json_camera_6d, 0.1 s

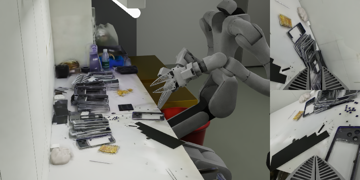R 133 87 1869, -46 80 -38, -39 20 90, 0. L 94 -10 1709, -90 40 16, -40 -91 -1, 25. Camera 809, 0 -94 -35
{"right": {"position": [0.133, 0.087, 1.869], "rotation": [-0.795, -0.566, -0.219, -0.392, 0.204, 0.897], "gripper": 0.000}, "left": {"position": [0.094, -0.010, 1.709], "rotation": [-0.140, 0.078, -0.987, -0.405, -0.914, -0.015], "gripper": 0.025}}

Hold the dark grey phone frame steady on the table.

{"right": {"position": [0.134, 0.092, 1.871], "rotation": [-0.797, -0.565, -0.216, -0.388, 0.204, 0.899], "gripper": 0.000}, "left": {"position": [0.092, -0.004, 1.719], "rotation": [-0.222, 0.007, -0.975, -0.404, -0.911, 0.085], "gripper": 0.026}}
